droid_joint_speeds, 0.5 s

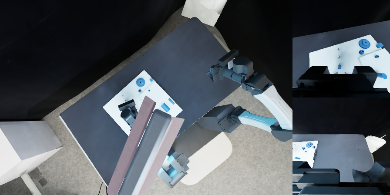R joints -1 72 71 -42 1 0, 332 -255 231, 74 -2 -67, -2 -100 0, 74. L joints 2 108 68 -8 12 13, 462 243 56, 68 -18 -71, -26 -97 -1, 23. Camera 355 200 1075, 10 -8 -99, -62 -78 0

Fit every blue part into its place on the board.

[0.00, 0.00, 0.00, 0.00, 0.00, 0.00, 0.00, 0.01, 0.02, -0.02, 0.04, 0.02, 0.01, 0.69]
